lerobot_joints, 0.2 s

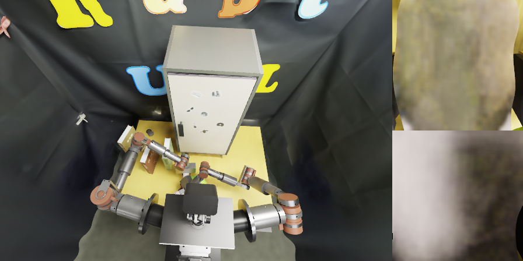R joints -59 99 32 -88 48 83 -40, 134 110 126, -29 49 -82, 87 50 -1, 55. L joints 6 83 21 -101 -84 67 -114, 290 95 103, -9 1 -100, 11 -99 -2, 53. Camera -87 17 1396, 51 2 -86, 6 -100 2
{"right_j1.pos": -58.7, "right_j2.pos": 98.5, "right_j3.pos": 32.3, "right_j4.pos": -88.4, "right_j5.pos": 47.6, "right_j6.pos": 83.5, "right_j7.pos": -40.2, "right_grip.pos": 76, "left_j1.pos": 5.8, "left_j2.pos": 83.4, "left_j3.pos": 20.6, "left_j4.pos": -101.2, "left_j5.pos": -84.1, "left_j6.pos": 67.4, "left_j7.pos": -114.2, "left_grip.pos": 74}

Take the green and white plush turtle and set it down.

{"right_j1.pos": -58.7, "right_j2.pos": 98.6, "right_j3.pos": 32.4, "right_j4.pos": -88.5, "right_j5.pos": 47.5, "right_j6.pos": 83.5, "right_j7.pos": -40.1, "right_grip.pos": 62, "left_j1.pos": 5.7, "left_j2.pos": 83.4, "left_j3.pos": 20.6, "left_j4.pos": -101.2, "left_j5.pos": -84.1, "left_j6.pos": 67.3, "left_j7.pos": -114.3, "left_grip.pos": 45}
